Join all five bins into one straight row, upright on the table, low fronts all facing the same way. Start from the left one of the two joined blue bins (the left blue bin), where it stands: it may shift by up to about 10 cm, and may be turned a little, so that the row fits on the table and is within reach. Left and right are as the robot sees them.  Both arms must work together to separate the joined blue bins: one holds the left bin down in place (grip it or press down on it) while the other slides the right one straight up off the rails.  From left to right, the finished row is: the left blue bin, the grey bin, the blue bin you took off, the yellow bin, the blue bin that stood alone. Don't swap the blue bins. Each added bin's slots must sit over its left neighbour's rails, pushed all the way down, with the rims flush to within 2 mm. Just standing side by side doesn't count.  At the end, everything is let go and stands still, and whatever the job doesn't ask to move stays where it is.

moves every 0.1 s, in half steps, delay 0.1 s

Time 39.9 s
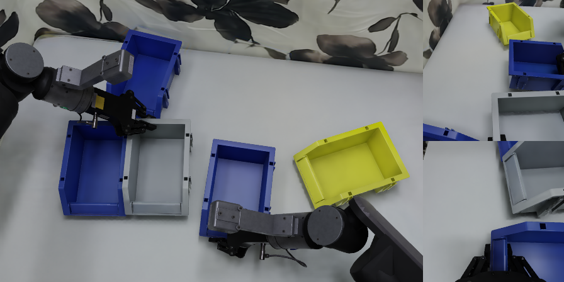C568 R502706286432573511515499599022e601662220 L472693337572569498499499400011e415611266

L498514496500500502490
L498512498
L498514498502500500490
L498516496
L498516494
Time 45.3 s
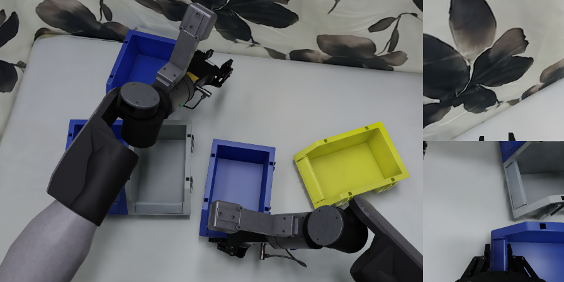C568 R502706286432573511515499599022e601662220 L499680369541553574587502450037e435653249

L393522496492462503500e519532458
L409520491492470503500e515524465
L431518489494478502500e512516475
L457510493496486502500e507510483
L486506495498494500500e504504494
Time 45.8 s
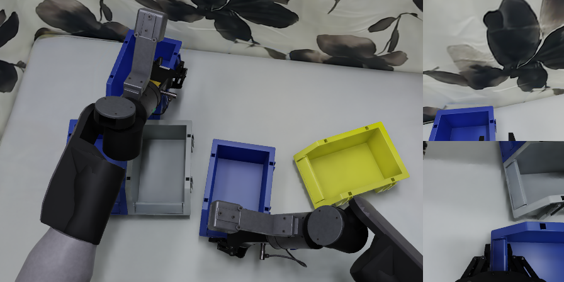C568 R502706286432573511515499599022e601662220 L479685368520559578596503473037e439658241

hold
hold
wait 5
R496474522500492500490
R493448545500484500490
R495432567504484500490
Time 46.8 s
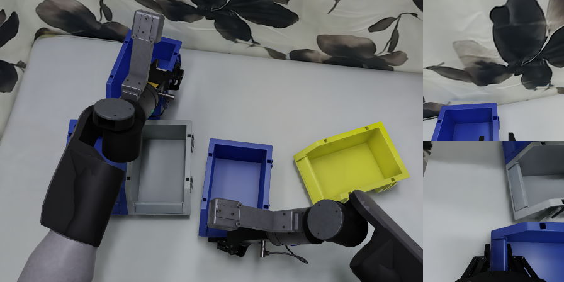C568 R501701289432573506509500600022e601661225 L478685367520559579596503474037e439659241

R493430565502482500490
R495456542502490500490
R498482522e506486528
Re509492509
R502502502
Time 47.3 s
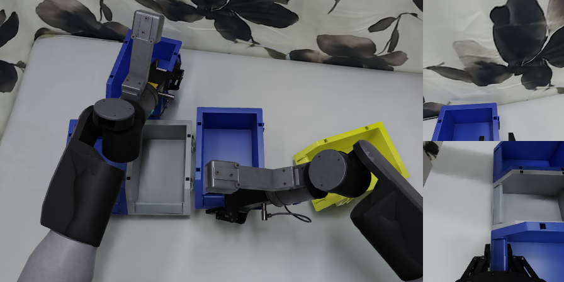C568 R500692296431573501501500600022e600658238 L478685367520559579596503474037e439659241

hold
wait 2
R494502500
R490504501
R486504501
R486504501e501492516
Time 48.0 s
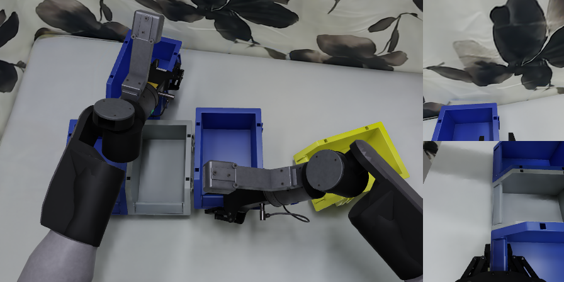C568 R499693297432573501501500600022e600658239 L478685367520559579596503474037e439659241

R488504501e507490516
R496508500
R498508502
R498510500
R498510500
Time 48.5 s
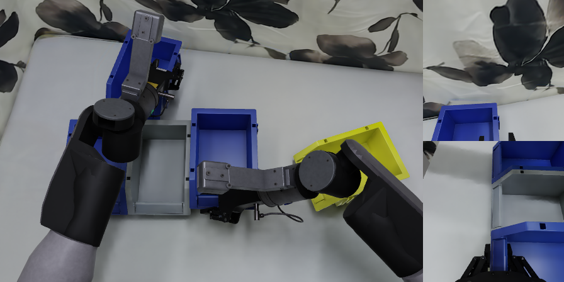C568 R497695297432573501501499600022e600657241 L478685367520559579596503474037e439659241

R498510498
R500512498
R500514498e506494504
R500510498e506494506
R502504500
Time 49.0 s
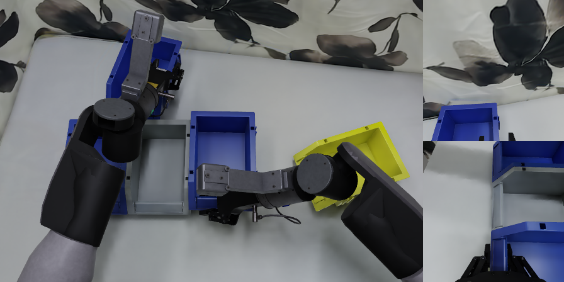C568 R497697297432573501501500600022e600657241 L478685367520559579596503474037e439659241

hold
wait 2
R500508500
R500516500500500498490
R500522498
R500522498498500498490
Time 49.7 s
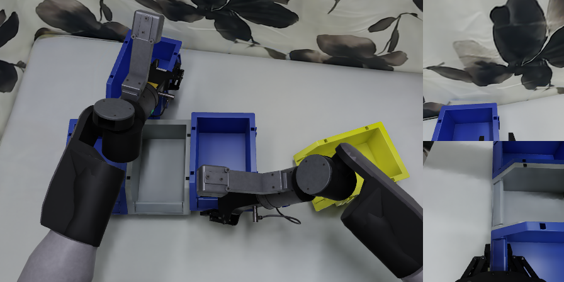C568 R497700297432574501501499600022e600657241 L478685367520559579596503474037e439659241

R500522498
R502524498
R502524498498500496490
R502524496
R502522496
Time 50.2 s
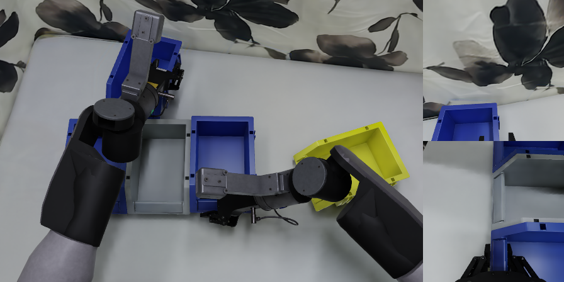C568 R497704297433574500501500600022e599657241 L478685367520559579596503474037e439659241

R502516498
R502516498498500498490
R502516498
R502516498498500496490
R502514498
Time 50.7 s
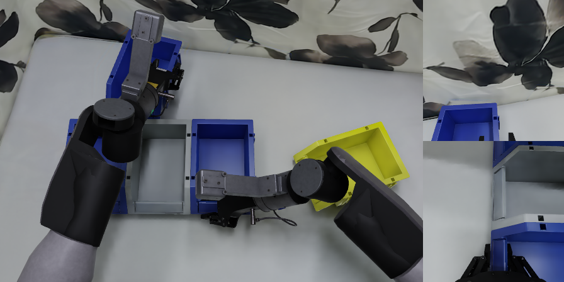C568 R497707297434575500501501600022e599657241 L478685367520559579596503474037e439659241

R502512496
R502514496
R502514496
R504514496
R500500500500500500490
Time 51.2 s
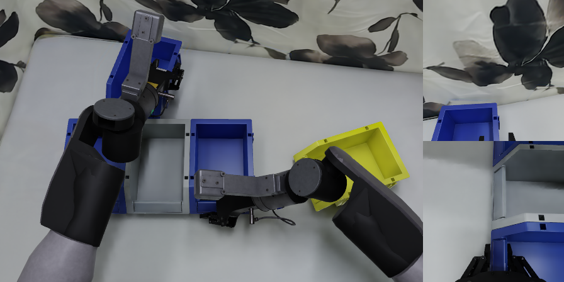C568 R497707297434575500501501600022e598657241 L478685367520559579596503474037e439659241

hold
hold
hold
R500502500500500500514
R500502500500500500509
R502502500500500500506
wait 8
R500466500500500500506
R500432500500500500506
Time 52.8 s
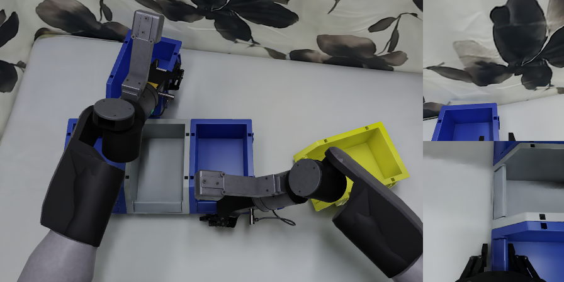C568 R497706297434575499501501600031e599657240 L478685367520559579596503474037e439659241

R497422480502500504507
R497432456504502506500
R524446472502510504500
R549452506500518502500
R537474517500514500500
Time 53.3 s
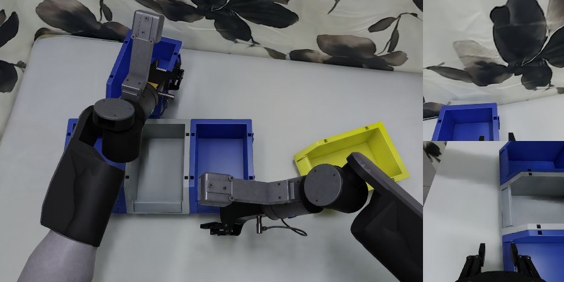C568 R502689293432573506508500600038e604656238 L478685367520559579596503474037e439659241

R512492503
hold
hold
hold
R503496508500502500500e498502500
R510488527502510502500e494506496
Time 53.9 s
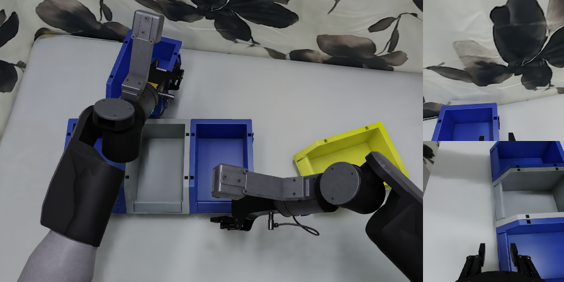C568 R503688294432573507510499600038e605656236 L478685367520559579596503474037e439659241

R520476553504520504500e487512489
R538468575506528506500e481518481
R557460590509536507500e476522474
R582462598507544508500e474524468
R606466596503552508500e469524464
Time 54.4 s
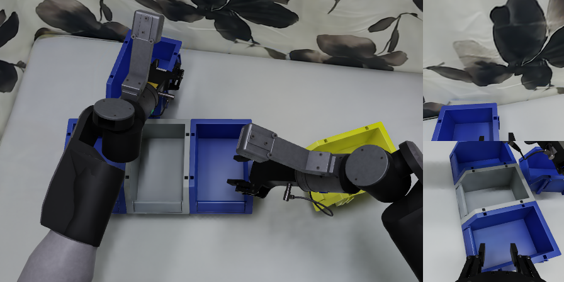C568 R516680315435569531537494593038e601660231 L478685367520559579596503474037e439659241

R633476590501556508500e469524458
R654490575499558508500e466524454
R670506553494562506500e466522452
R677520529490560507500e468518452
R671528507490556505500e471514456
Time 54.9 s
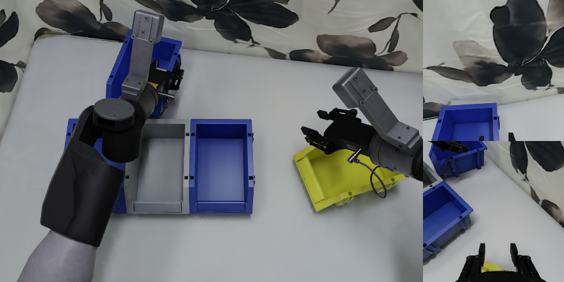C568 R557678333456567559579498561038e594665221 L478685367520559579596503474037e439659241

R660534490488550503500e473512460
R633534478490542503500e478508468
R601528476492532503500e482506473
R559520482494518500500e489504485
R521506492498506500500e496502494
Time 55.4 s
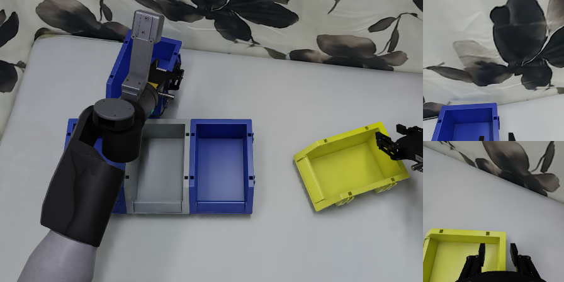C568 R588685329476572565595503531038e589667213 L478685367520559579596503474037e439659241

hold
hold
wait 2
R495524512500500500491
R490548527500500500491
R490554521498500502494
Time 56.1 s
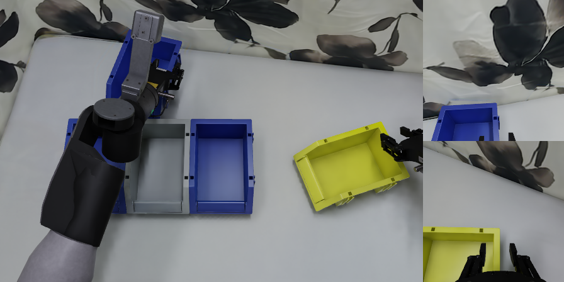C568 R588690331477572566595502531031e587668213 L478685367520559579596503474037e439659241

R495548508
R498526502500500500471
R498510500500500500471
R500500500500500500484
R500500500500500500490
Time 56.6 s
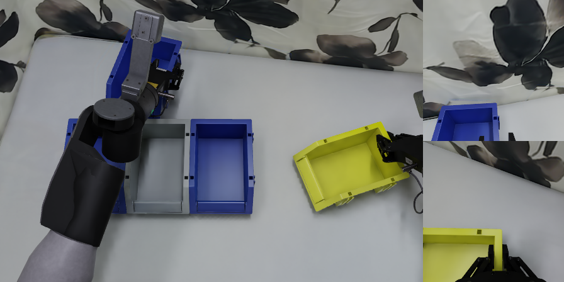C568 R587695332476572565595503531011e584668214 L478685367520559579596503474037e439659241

R500500500500500500490
R500500500500500500490
R500482500
R500464500
R500432504
R500412504
R502438506
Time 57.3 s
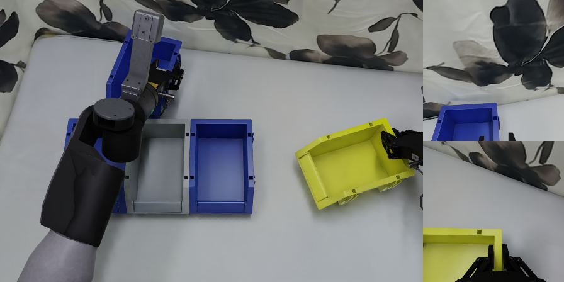C568 R587685332476573564595504530012e587667216 L478685367520559579596503474037e439659241

R502476506
hold
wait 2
R488496505500496500490e500500504
R457490519504486502490e503498518
R418480534508472505490e509494533
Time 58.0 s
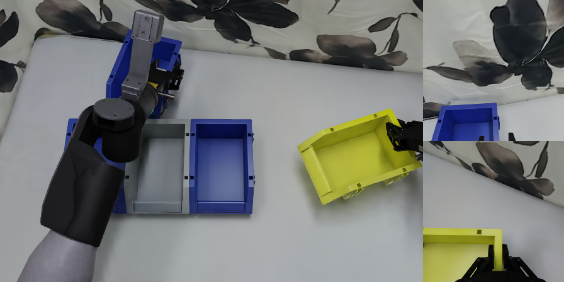C568 R583681334473571565594504535012e591666221 L478685367520559579596503474037e439659241

R383470543511458507490e516488551
R357462543510448505490e521480569
R342458536512442503490e526472578
R339460522512436503490e528464584
R352470505508434499490e531454588
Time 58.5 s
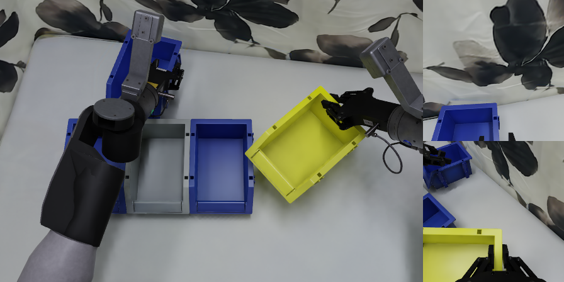C568 R546672342440563550566503575012e596660235 L478685367520559579596503474037e439659241

R373478491506438496490e531446588
R401488485506442494490e532438584
R433500483501448492490e532430578
R467508486499456488490e531426570
R495508492499464488490e531424560
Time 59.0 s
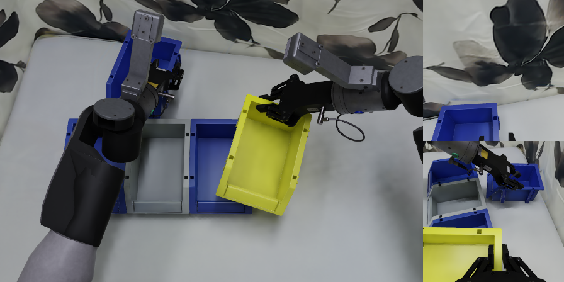C568 R521671336425565515520500598012e603646254 L478685367520559579596503474037e439659241

R520508500497472488490e530426550
R539508507497480488490e525430540
R545504515499486490490e522438530
R545500515499492492490e518448521
R537498513500496494490e513462515
